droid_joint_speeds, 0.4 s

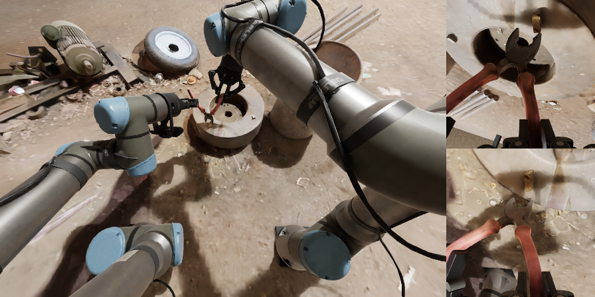R joints -59 -107 -77 -100 123 34, 477 -9 302, -44 35 -83, -21 -94 -28, 16. L joints -85 -75 -137 -11 62 178, 485 90 284, 67 -40 -63, 23 91 -33, 14. Camera 70 -37 747, 43 3 -90, 1 -100 -2

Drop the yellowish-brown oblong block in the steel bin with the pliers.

[0.00, -0.01, -0.01, 0.01, 0.01, -0.01, 0.81, -0.01, 0.00, 0.00, 0.00, 0.03, 0.00, 1.00]
